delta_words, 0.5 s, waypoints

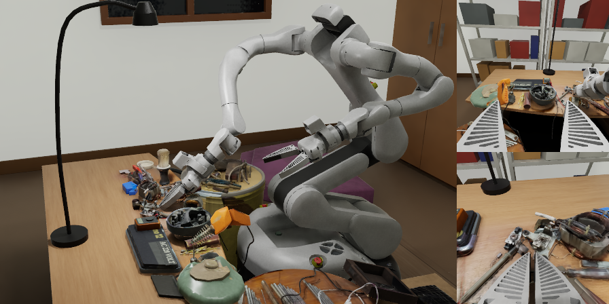R -240 847 1741, -70 70 -14, -19 1 98, 7. L 149 632 1587, -88 37 -30, -33 -2 94, 119. Camera 864, 0 34 94, 100 0 0

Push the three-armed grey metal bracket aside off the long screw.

R left 5 up 2 away 1 tipaway 0 close 1
